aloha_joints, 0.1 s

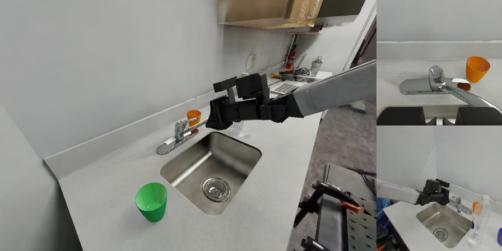R joints -1 115 78 14 1 0, 571 -10 140, 92 -2 -39, -2 -100 1, 9. Camera 312 378 412, 59 -63 -51, -73 -68 -1
[-0.014, 2.007, 1.365, 0.244, 0.012, -0.005, 0.12]

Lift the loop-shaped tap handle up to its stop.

[-0.018, 2.069, 1.398, 0.287, 0.006, -0.001, 0.13]
